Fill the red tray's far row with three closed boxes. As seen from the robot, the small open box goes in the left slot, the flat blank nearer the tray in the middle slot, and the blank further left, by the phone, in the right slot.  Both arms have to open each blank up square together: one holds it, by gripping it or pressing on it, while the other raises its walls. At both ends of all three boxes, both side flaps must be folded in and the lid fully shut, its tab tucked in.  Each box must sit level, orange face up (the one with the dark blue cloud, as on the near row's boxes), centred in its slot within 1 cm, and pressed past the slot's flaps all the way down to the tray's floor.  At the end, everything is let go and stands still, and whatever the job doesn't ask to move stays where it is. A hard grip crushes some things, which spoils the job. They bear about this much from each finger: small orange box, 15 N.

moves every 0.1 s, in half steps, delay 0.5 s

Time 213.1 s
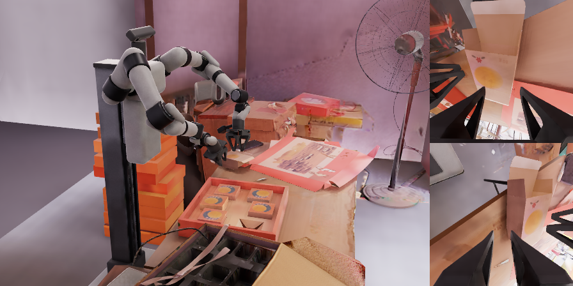C520 R509698720537584540554446564033e453616631 L526692741499594466562528573062e481600806

R489488474499502503521 L497496503506500498513
R487488477499502503521 L494498502504500499513
R490486478497502503511 L492498501502500499507
R491488482 L492498503
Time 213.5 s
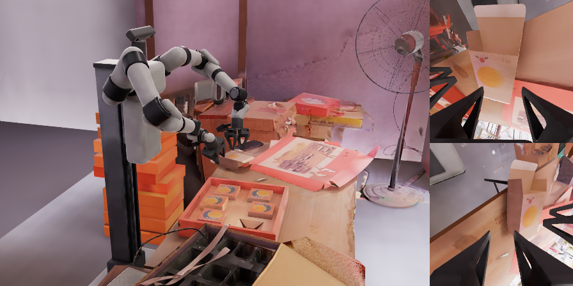C520 R507693717537584540554445564039e451612628 L525690741499595467563526573065e481598807

R491490482 L494498502504498499500
R489492481 L496498501
R489494483 L497496499
R490494484 L498496501
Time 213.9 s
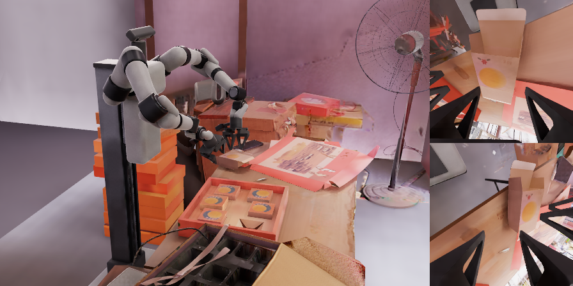C520 R505690714537584540554446564058e448608626 L524690741500595469563524574077e480597807

R492496484
R490496484 L498498501501500497500
R490498484
R490498484 L499498503
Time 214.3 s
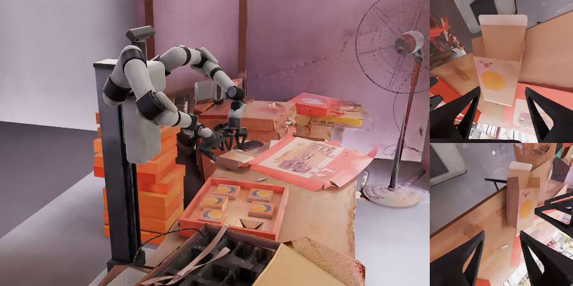C520 R504686713537584540554445564059e447605624 L522690741500596471563523574077e480597807

R492500484 L501498504504500499500
R493502486 L496500501504500499512
R494504489 L493500498504500499512
R495506491 L489500498504500499507
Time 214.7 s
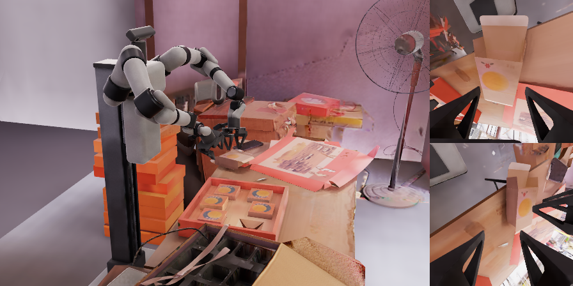C520 R504684712537584540554445564059e445603623 L522690741501596471563522574077e480596807

R495506491 L491500499
R495506491 L492498501504500499500
R497504492 L494500502
R498502494 L496500499
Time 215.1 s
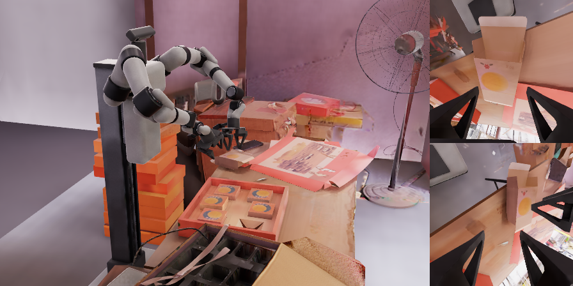C520 R503683711537584540554445564059e444602623 L521690741501596472563520575085e480596807

R499502496
hold
hold
hold
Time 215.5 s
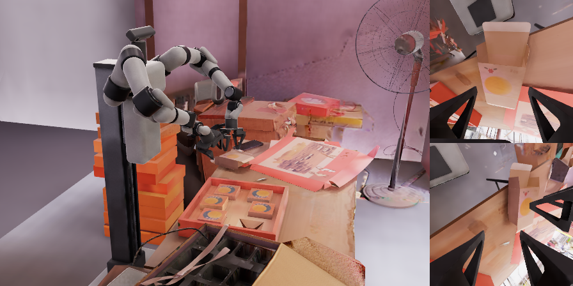C520 R503684711536584540555446564059e444602623 L519691740502597474564519575088e479596807

L498504505499498492500
L494512506496496484500
L493522511500498489500
L494528513
L502522506
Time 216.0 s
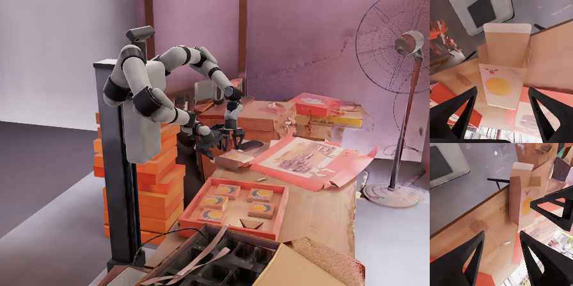C520 R502684710536585539555447564059e444602623 L519691740502597475564518575088e479596808

L500518500
L498512494
L495508493
L492508490
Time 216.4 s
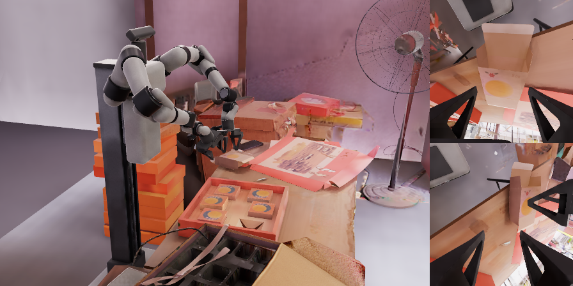C520 R502684710536585539555447564059e444602623 L518692740509596473563516576088e477594809

L494506494
L493504492
L494504494
L494508494502500499500
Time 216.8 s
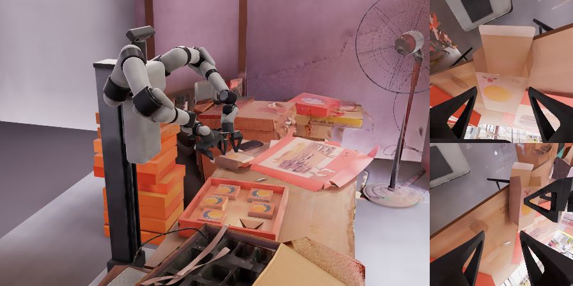C520 R502684710536585539555447564059e444602623 L518695740509596474564515576088e478596809

L497510497503500497500
L497512497503500497500
L495514498505502496500
L497512497
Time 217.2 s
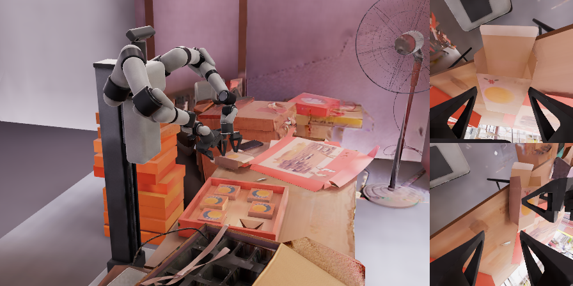C520 R502684710536585539555447564059e444602623 L517696740510596474564514576088e478597808

L499510498505502496500e505500492
L503510503508500493500e505498492
L511506502509500490500
L522502501508502487500
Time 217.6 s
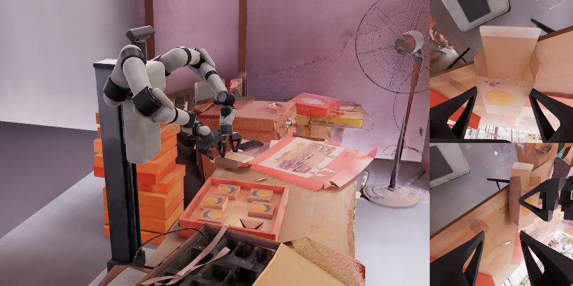C520 R502684710536585539555447564059e444602623 L517697739512597477563511576088e478597808

L511504500505502492500
L504506499504500494500
L499508498
L499506496502502499495
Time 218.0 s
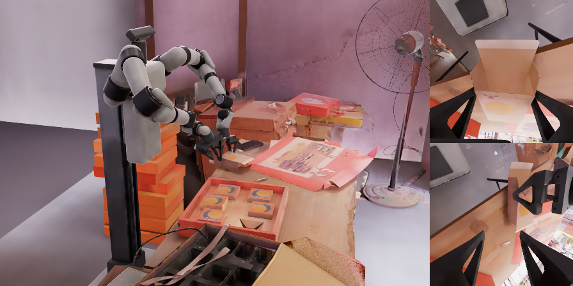C520 R502684710536585539555447564059e444602623 L514700740513597481564507577088e479598807

L499502498502502499495
L500502500502502499495
L501502502502502499495
L501502502500500500495
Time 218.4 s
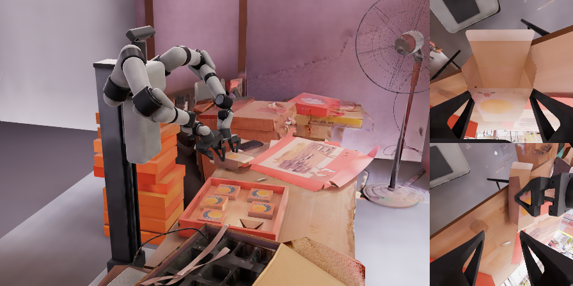C520 R502684710536585539555447564059e444602623 L517701740518597485564500577088e479599807

L500502500500500500495
L500502500500500500495
L500502500500500500495
L500502500500500500507
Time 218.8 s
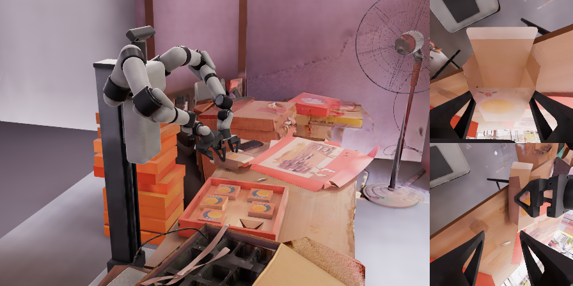C520 R502684710536585539555447564059e444602623 L517701739519597485564499577082e479599807

hold
hold
hold
R497492492505498502500 L500490500
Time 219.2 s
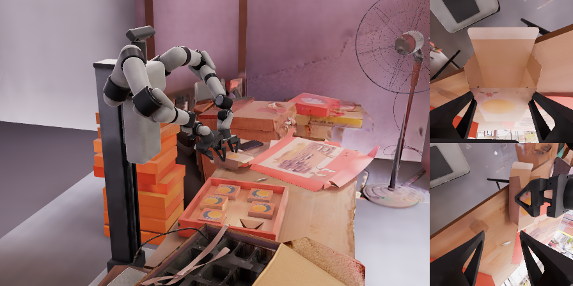C520 R502684710536585539555447564059e444602623 L517701739519597485564499577080e479599807

R493482486509496507500 L498480501
R498476477512496509500 L500472500
R503472478513496506500 L503470503
R500476477513496506500 L503470503
R502478476511498507506 L501468497495500498500
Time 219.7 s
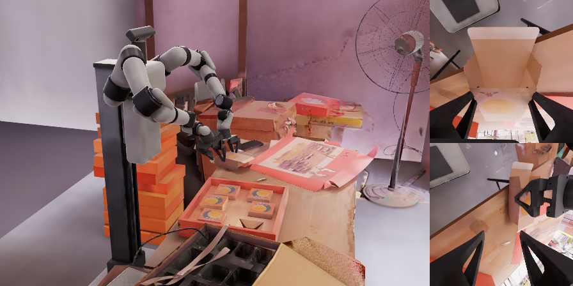C520 R502684710535585540555447564059e444601622 L517701739519597485564499577080e479599807

R505478473509500507506 L499464492488500496500
R504478475510500509500 L498464490483498495500
R503480473510500509500 L497466492485498495500
R503482473509500507500 L497468492485498495500
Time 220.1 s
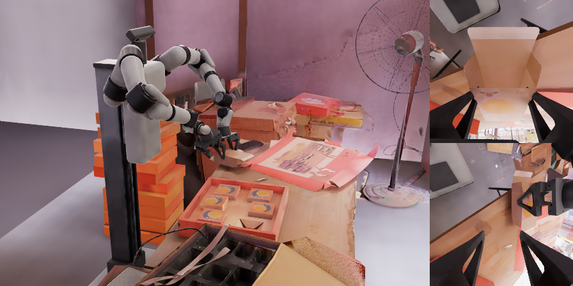C520 R499681707527584546557447563059e440598620 L516698739519597485565500576080e479597807

R503488480506502506500 L500474494490500495500
R505486479505502507500 L499474492490502497500
R503482478506500511500 L497470486486502497500e484468497
R504480471506502511500 L495466485483502495500e480464497
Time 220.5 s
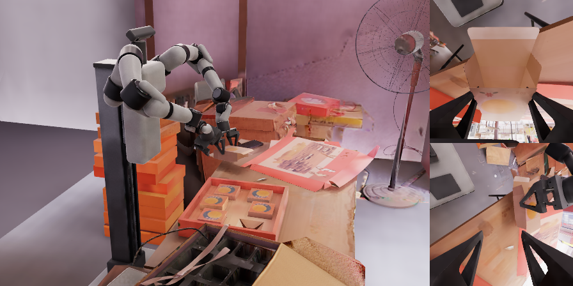C520 R498676704519581555559446560064e436595618 L516691738521595478564503577080e476591809

R502482471506504511500 L506462487485502493500
R499482475506502511500 L515456482483500489500
R503486480505502507500 L503472490490500495500
R505486479503504508507 L495476487489502498500
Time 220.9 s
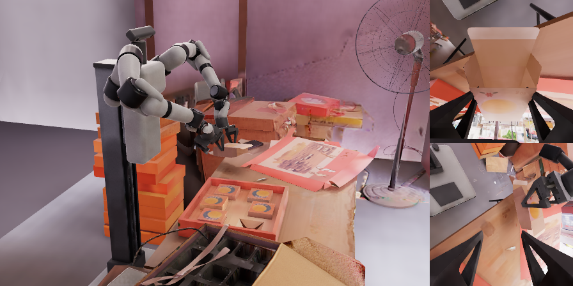C520 R497673701513579560563447557064e433593617 L515687736524593471564508576080e473587810

R503482478504504511507 L496472482485504495500
R505478473504504511500 L493468481483504495500
R505480473504504511500 L494470483485504495500
R503482473505504513500 L495470481485504495500
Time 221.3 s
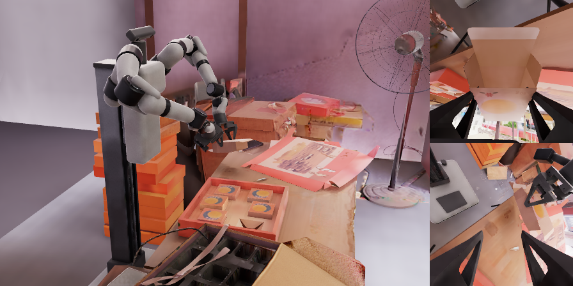C520 R496669697507577563567449554064e431591617 L515682734527589462565512575080e470582810

R503486480503504508500 L497476486489502498500
R505486479501504508500 L496476484488504496500
R503480480502506512500 L494474479485504495500
R508478474502508510500 L491474476485506495500
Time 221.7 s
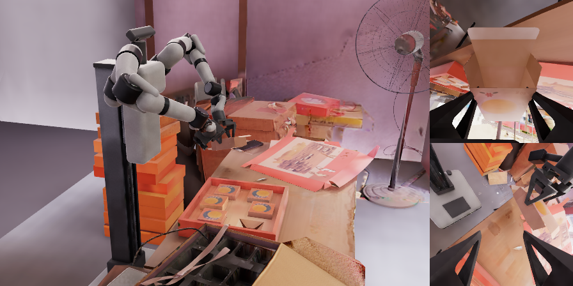C520 R495665693502575566572453551070e430590616 L513677731529584453567517572080e467580810

R505478473502506510500 L492474477486506497500
R505480473502506512500 L492474477486506497500e490488491
R507484478501506508500 L494480483489504498500e492488490
R506484481499506509507 L506472476488506491500
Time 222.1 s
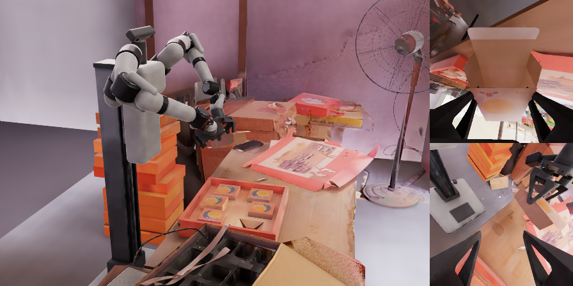C520 R495662690496573568577459548070e429588616 L513673728530579446570520569080e465578810

R507480478500506511507 L516460462485508486500
R509480473498508511500 L495474468485508495500
R509480471498510511500 L491478469483508495500
R508480474500508511500 L487480471483508495500
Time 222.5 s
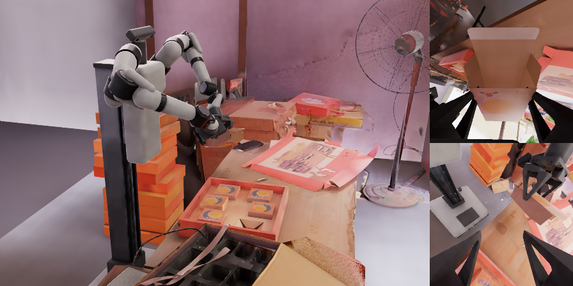C520 R495658686493571570583465544070e427586616 L509671725529574439571526565080e464577810

R509486478498506507500 L488488479489506500500
R512486479496508508500 L489488476491508499500
R511480477498508511500 L489486470488510496500
R514478474498510511500 L490484467485510495500
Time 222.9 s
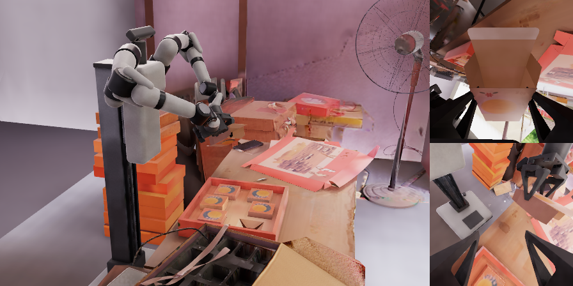C520 R494655683489570570587473541077e426584616 L511666719531566432576526560080e465577809

R512478474498510511500 L489486470486508497500e517502488
R510480475498508511500 L492488471486508497500e518502485
R512484479498506507500 L500482477490508495500
R512484481496508508507 L504476471488508491500
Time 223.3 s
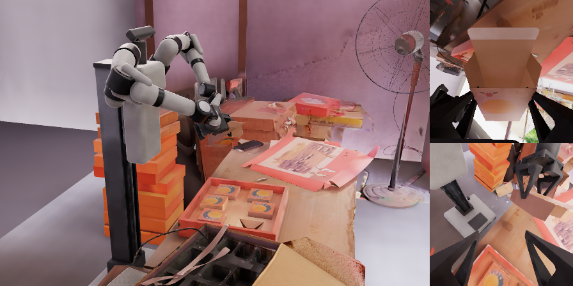C520 R495651680486569571590480538077e425582616 L509664715530561426579528554080e466578809

R514482480495508510507 L496486472487510494500
R517478477495510510500 L495488468487510494500
R518478479497510510500 L494492470488510496500
R517480481498508511500 L495488468487510494500
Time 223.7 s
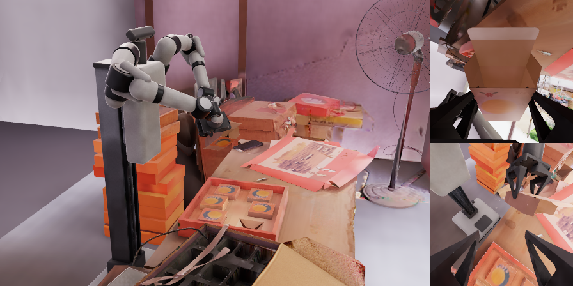C520 R496647676483569571593488534077e425581617 L506664710526554420582530548080e469580807

R514484486496506508500 L496490478490508495500
R517484489496506508500 L494492477490508497500
R519482489497506510500 L494494472490510495500e523508481
R524480485497508510500 L495494468487512494500e528512477
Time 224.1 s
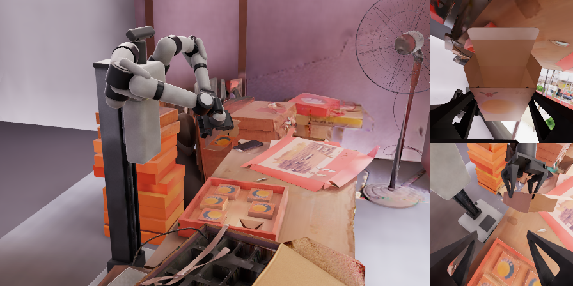C520 R498644673482569570596497528083e425579617 L506662704524547415586530541080e472583806

R523480487495508510500 L490492467487512494500
R523480487495508510500 L494490466487512494500
R518484491498504507500 L494492477492508496500
R521488493498504507506 L496494478492508496500
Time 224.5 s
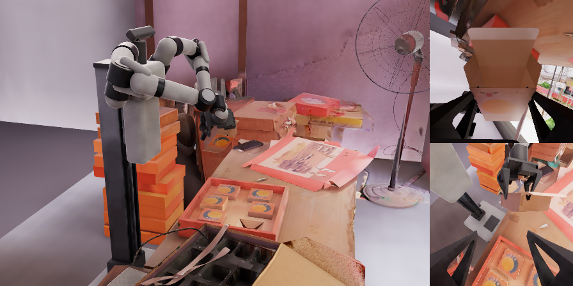C520 R500641670480569570597505524083e426578618 L505661699521540411589529534080e476586804

R525488493495508510506 L495496474489510493500
R530484494495508510500 L493496469487512494500
R530480494495506510500 L491498469488512496500e527512469
R527484492495508510500 L494496470489512493500e528508466
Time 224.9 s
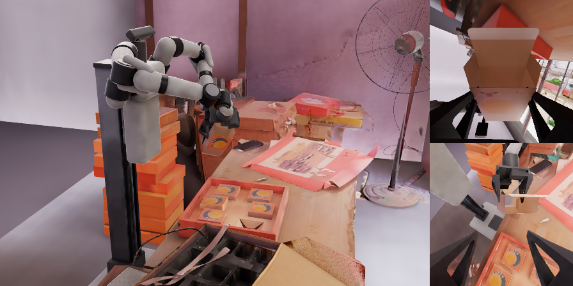C520 R503638667478569569597513518083e428577619 L503661693515533407592528526080e481590800

R520488497498506507500 L494494477492510496500
R509500507 L500490487495506498500
R503510514 L503492497
R499516515 L504492501
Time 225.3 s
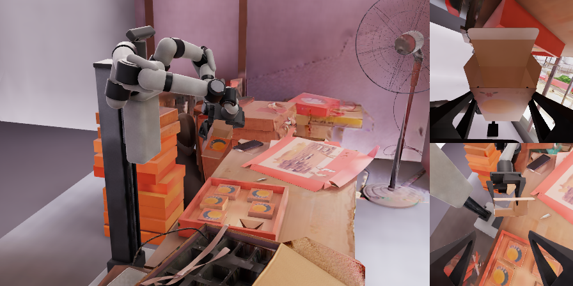C520 R507636665476569568597521513088e432576620 L502661688511527404595526518080e485594798

R498518518 L504492499e506484487
R497518516 L504492499e507482485
R499518515e505494507 L504492499
R498516513e505494507 L504492499
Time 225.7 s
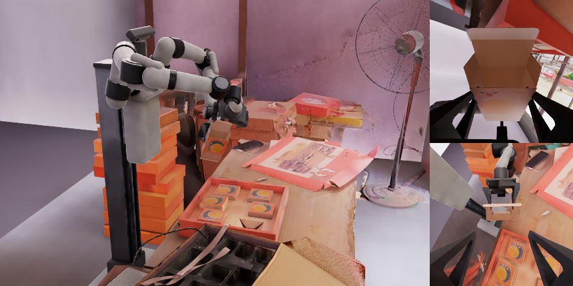C520 R510634664475569568596526510088e435576621 L500662685507523403596525513080e488595793

R502510510 L503496501
R506502506
R505506509 Le505486485
R502508510 L496504501e507486485
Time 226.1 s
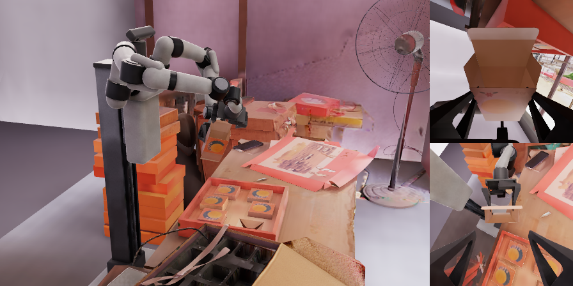C520 R509637667474569568596526510088e435576621 L501662685506523403596524512080e489594792

R500510511
R498512511 L504496499
R500512511
R500512511
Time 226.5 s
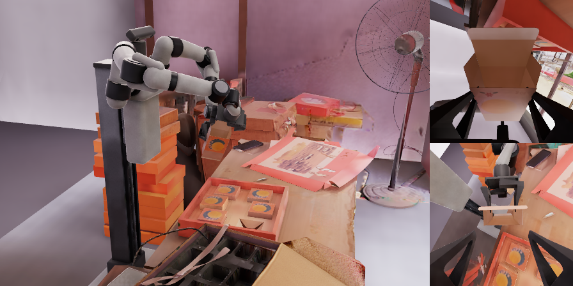C520 R508639668474569568596526510088e435576622 L501661685507522403596524512080e489593792

R500512511
R500512511 Le506490487
R500514511 L498504501e506490487
R498514511
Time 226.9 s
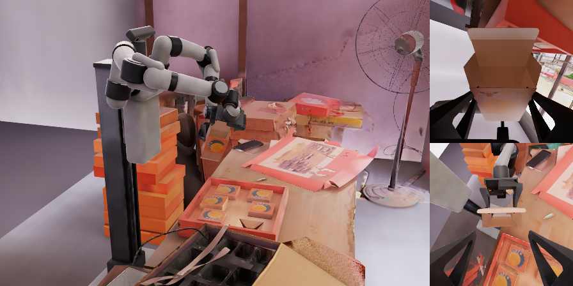C520 R508640670475569568596526510088e435576622 L501661685506522403596524512080e490592790

R499512509
R499510504
R501508502
R501508504
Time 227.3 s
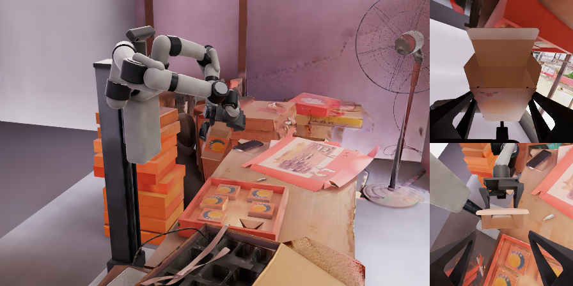C520 R508641671475569568596525510088e435576622 L501661685506522403596525512080e490591789

R501508504
R501508504
R501506502
hold
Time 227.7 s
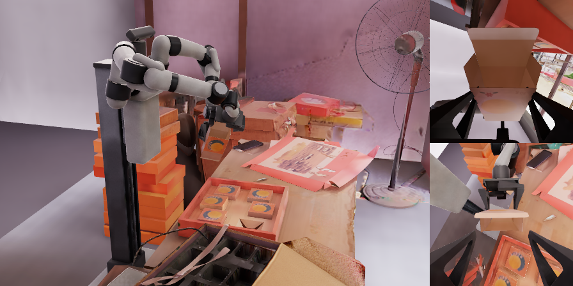C520 R507641672475569568596525510088e435576622 L501661685506522403596524511080e490591789

hold
hold
hold
R496502506497498499500
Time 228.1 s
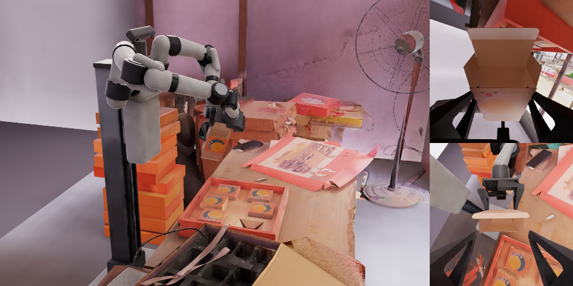C520 R508642672475569568596525510088e435576622 L501661685506522403596524511080e490590788

R493504509497496497500
R492510513
R494516513
R492520518
R491520522
R495512515500500500495
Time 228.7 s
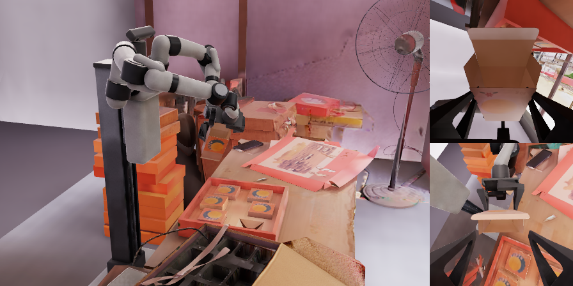C520 R507642673475569568596525510088e436577622 L501661685506522403596524511080e490590788

R498504505500500500495
R502500499499500498493
R500498500499500498493
R500498500500498500493
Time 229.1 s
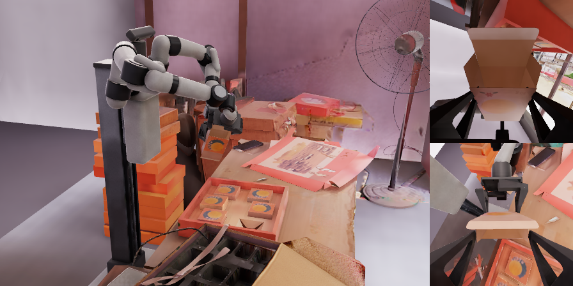C520 R506646676475570567596524511088e436577622 L501661685506522403596524511080e490590788

R499498498500500500493
R501498497500500500493
R499498498500500500493
R499500498500500500493
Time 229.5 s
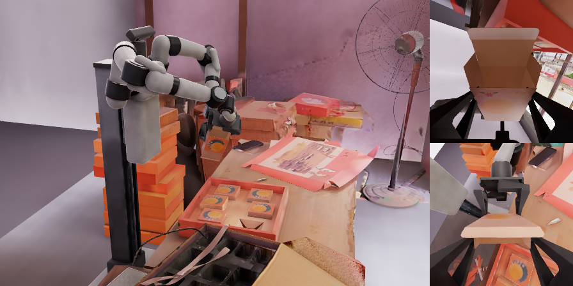C520 R505647678475570567596524510080e436578622 L501661685506522403596524511080e490590788

R501500497500500500493
R501500497500500500493
R500500500500500500493
R500500500500500500493
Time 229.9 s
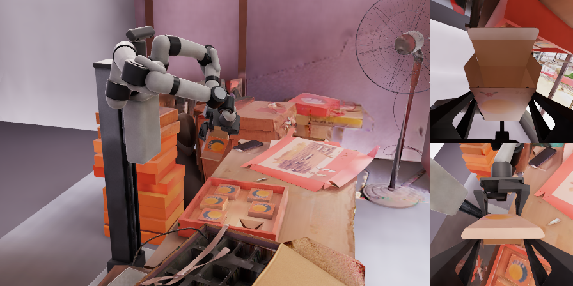C520 R505647678475570567596524511069e436578622 L501661685506522403596524511080e490590788

R500500500500500500493
R500500500500500500494
hold
hold
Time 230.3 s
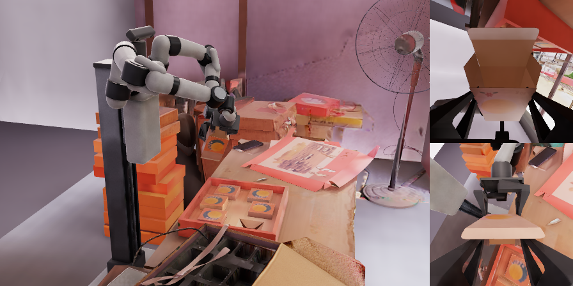C520 R505647678475570567596524511059e436578622 L501661685506522403596524511080e490590788

hold
hold
R498508505
R493516511
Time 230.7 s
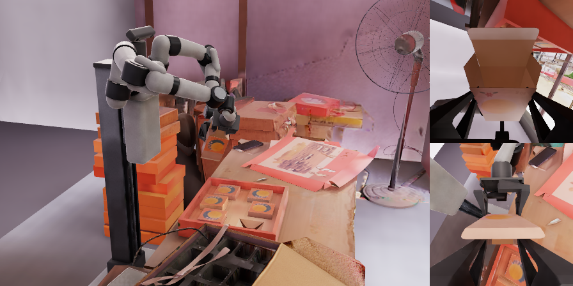C520 R505647678475570567596524511048e436578622 L501661685506522403596524511080e490590788

R491518512
R491518512
R496512508
R498510505
R507484483
R515460459
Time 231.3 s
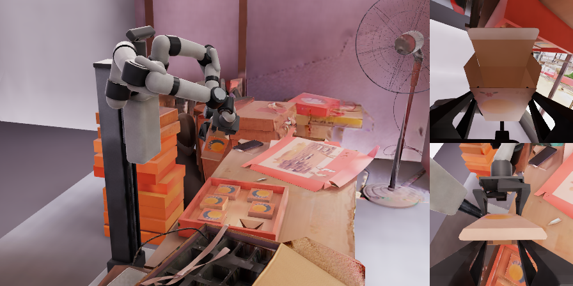C520 R505649678475570567596524511048e436578622 L501661685506522403596524511080e490590788

R527422452
R537398455
R525416498
R512448532
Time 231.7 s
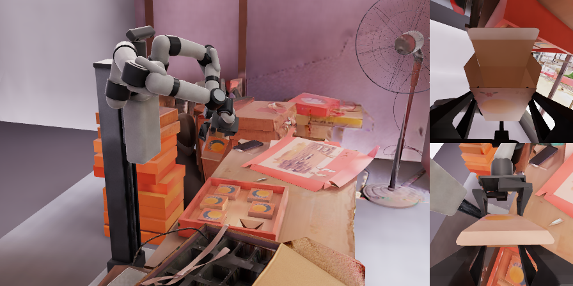C520 R504650679475570567596525511048e436578622 L501661685506522403596524512080e490590788

R496490542
R493516534
R492524520
R494522513
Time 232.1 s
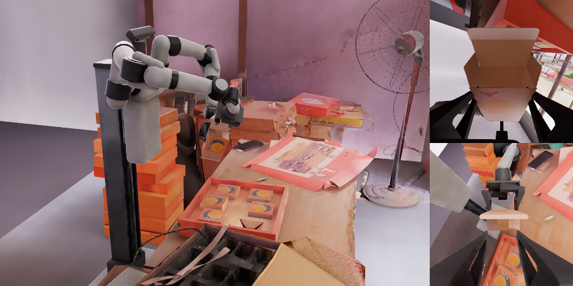C520 R509636671475570567596525511048e435575622 L501661685506522403596524512080e490590788

R496518512
R496518512
R495516510
R495514508
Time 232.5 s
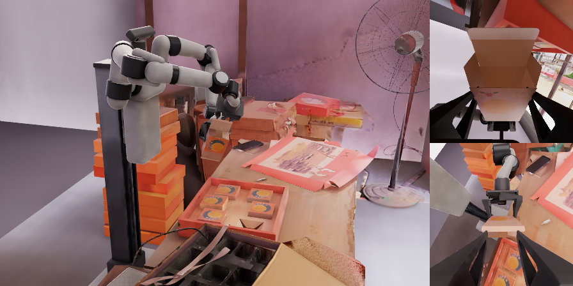C520 R508634677475570567596524511048e435573623 L501661685506522403596524512080e490590788

R500492513
R506476517
R503478533
R500486547
